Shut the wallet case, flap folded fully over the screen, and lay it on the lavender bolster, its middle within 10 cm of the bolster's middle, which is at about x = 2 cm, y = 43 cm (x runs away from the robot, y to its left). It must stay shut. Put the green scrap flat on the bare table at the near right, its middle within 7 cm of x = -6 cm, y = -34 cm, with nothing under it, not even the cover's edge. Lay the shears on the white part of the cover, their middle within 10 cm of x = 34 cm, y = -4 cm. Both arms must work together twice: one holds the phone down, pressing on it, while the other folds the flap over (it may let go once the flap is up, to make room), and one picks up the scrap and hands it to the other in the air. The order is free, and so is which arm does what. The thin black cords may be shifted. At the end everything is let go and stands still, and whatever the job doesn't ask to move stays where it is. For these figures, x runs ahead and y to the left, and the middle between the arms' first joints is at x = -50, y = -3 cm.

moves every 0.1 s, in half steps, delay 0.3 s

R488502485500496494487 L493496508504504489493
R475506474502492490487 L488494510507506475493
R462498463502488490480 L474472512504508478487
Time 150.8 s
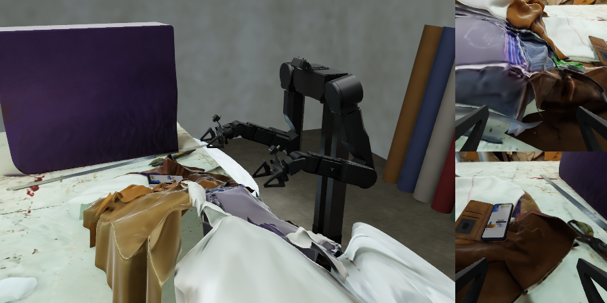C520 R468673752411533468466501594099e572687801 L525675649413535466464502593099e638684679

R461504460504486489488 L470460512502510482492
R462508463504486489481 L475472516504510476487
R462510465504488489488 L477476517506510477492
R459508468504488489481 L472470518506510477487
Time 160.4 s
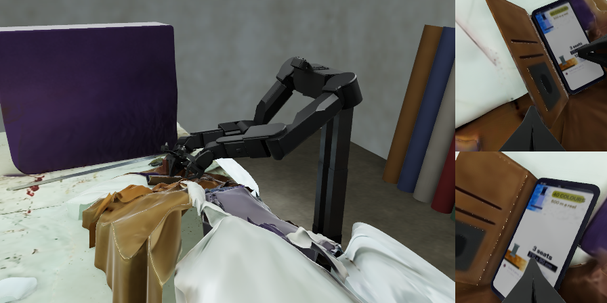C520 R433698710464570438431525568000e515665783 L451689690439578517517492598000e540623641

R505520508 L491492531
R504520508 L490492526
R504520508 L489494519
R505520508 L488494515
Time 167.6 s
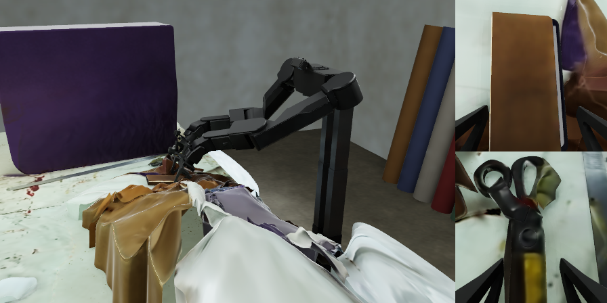C520 R431707793447572456435499576060e530660833 L436699709436576490476492597099e527631682

L507514498
L507512498
L504508499
hold
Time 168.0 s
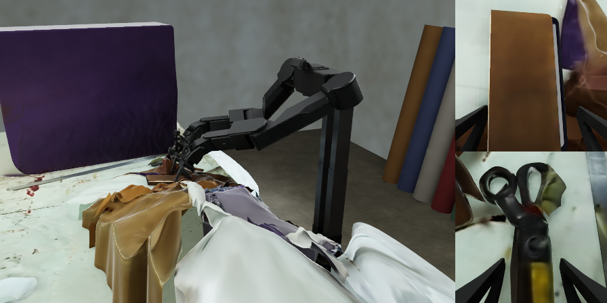C520 R431706791447571454435500576061e530661831 L436700709436576490475492597099e527631682

hold
R500500500500500500460 L501502498498500499460
R500500500500500500460 L500502500498500499460
R500500500500500500460 L499500502500500500460
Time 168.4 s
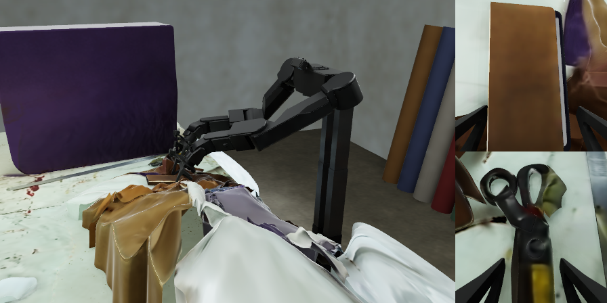C520 R431706791447571454435500576061e530661831 L437701709437577490475492597099e527632682

R499500502500500500460 L499500502500500500460
R499500502500500500460 L499500502500500500460
R499500502500500500460 L500500500500500500460
L502500501
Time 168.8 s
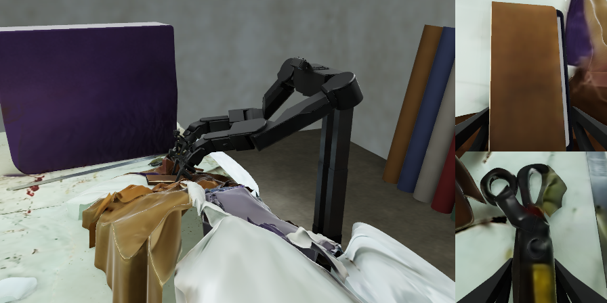C520 R431706791447571454435500576042e530661831 L437701709437577489475493597085e527632683

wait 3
R489484507 L495486496
R476468513 L489472490
R472430513 L489450479
R474400512 L494438475
R472378500498502510490 L503410456498502506490
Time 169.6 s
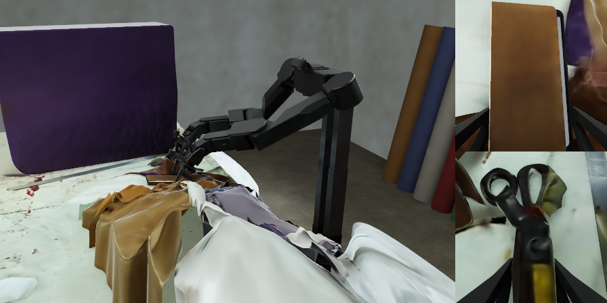C520 R430706791448572454435501576042e529660831 L437701709438577489475493597085e527631681

R461356490496504516490 L511390447497504509490
R461370467493504519490 L525398454497506514490
R468398448493504519490 L536420466496508516490
R481428436493502514490 L547438477495510513490
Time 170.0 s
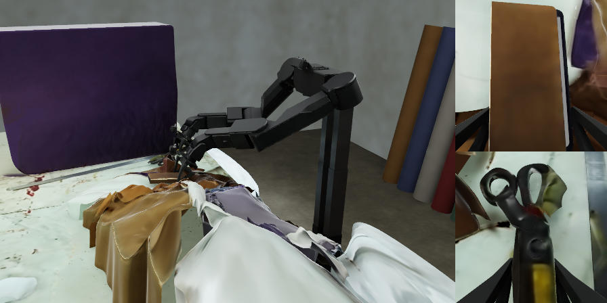C520 R429695790452576457436503576042e526659830 L441691702440579487473495596085e528629671

R491452443492498510490 L529454489497508509490
R488450440494500511490 L526454482497506509490
R484446439496504511490 L531446469495504513490
R483438419495502515490 L543440458495506515490
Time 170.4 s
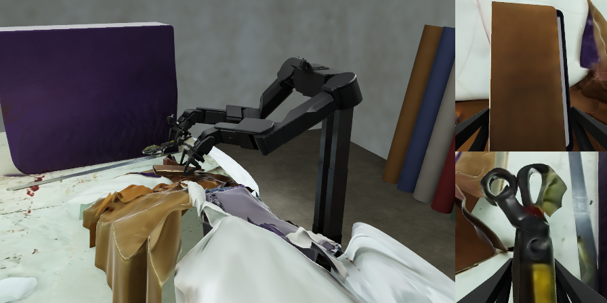C520 R426686781448572455437502578042e524660826 L450683695436576486475496597085e532626656

R489444432493498514490 L524452464496502511490
R490450435494498511490 L522452470497502509490
R488452438497504509490 L526446469497502509490
R483444424493504512490 L538438454496502511490
